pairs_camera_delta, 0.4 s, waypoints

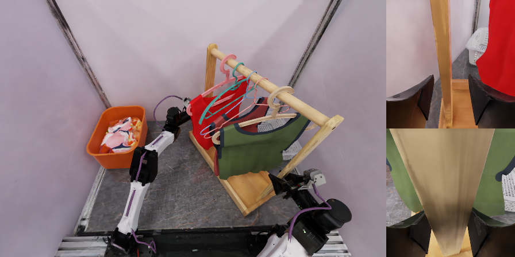R 333 181 613, -30 -71 64, 95 -23 20, 47. L 55 -101 915, 84 -50 22, 53 64 -55, 51. Camera 848, -2 -66 -75

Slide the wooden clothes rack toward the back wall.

R: position x=+0 y=+0 z=+0 grip=-5 | L: position x=+17 y=+4 z=+33 rotation rx=-2.8 ry=-3.3 rz=-1.5 grip=+1
